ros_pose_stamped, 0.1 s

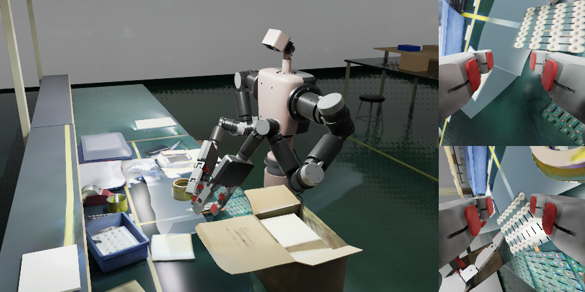R 479 101 53, 54 61 -58, -38 -44 -81, 83. L 472 252 68, 48 -21 -85, -85 -34 -40, 83. Camera 908 1615 865, -32 -88 -34, -94 34 0
right_pose: {position: {x: 0.4791, y: 0.1012, z: 0.0535}, orientation: {x: -0.833, y: 0.313, z: -0.165, w: 0.426}}
right_gripper: {position: 0.0829}
left_pose: {position: {x: 0.4716, y: 0.2523, z: 0.0675}, orientation: {x: -0.775, y: 0.569, z: -0.268, w: 0.058}}
left_gripper: {position: 0.0828}

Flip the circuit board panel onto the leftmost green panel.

right_pose: {position: {x: 0.4749, y: 0.1050, z: 0.0530}, orientation: {x: -0.834, y: 0.315, z: -0.158, w: 0.425}}
right_gripper: {position: 0.0832}
left_pose: {position: {x: 0.4776, y: 0.2388, z: 0.0903}, orientation: {x: -0.775, y: 0.568, z: -0.276, w: 0.030}}
left_gripper: {position: 0.0835}
